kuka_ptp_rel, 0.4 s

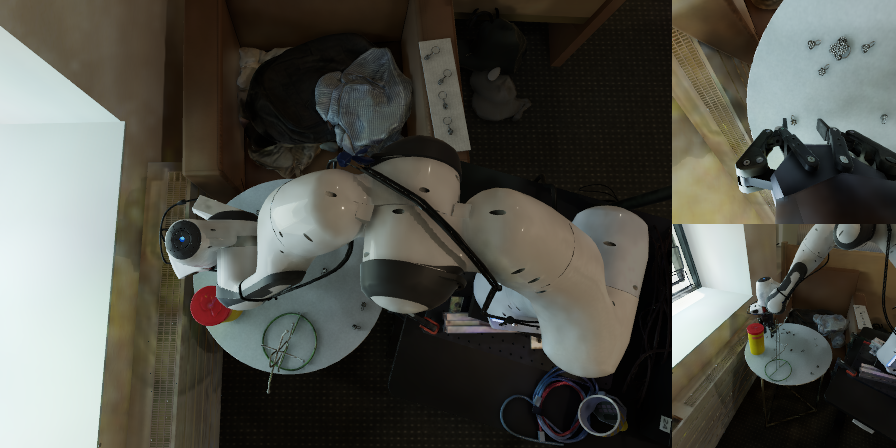R joints -2 54 12 -96 -18 147 -68, 644 104 -50, -1 -1 -100, -100 6 1, 56. Camera 370 111 1011, 4 -15 -99, -96 -29 0

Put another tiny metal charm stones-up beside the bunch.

PTP_REL {A1 0.29, A2 0.41, A3 -0.26, A4 0.44, A5 -0.16, A6 -0.25, A7 0.47}
GRIP(56.3)
